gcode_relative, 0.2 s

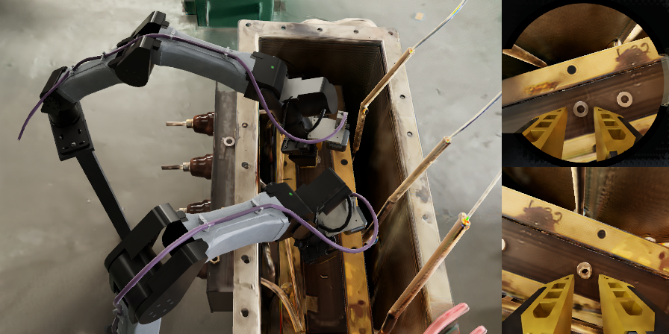R 406 -229 749, 39 -2 -92, -4 -100 1, 28. L 485 -36 741, 36 -28 -89, -62 -78 0, 33. Camera 127 -543 1702, 19 47 -86, 93 -38 0

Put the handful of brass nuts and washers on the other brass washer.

T1 G91 G1 X-14.7 Y-2.0 Z40.3 A0.1 B-0.4 C-1.9 S26.9
T2 G91 G1 X-15.2 Y6.0 Z38.3 A-0.1 B-0.3 C1.2 S33.0
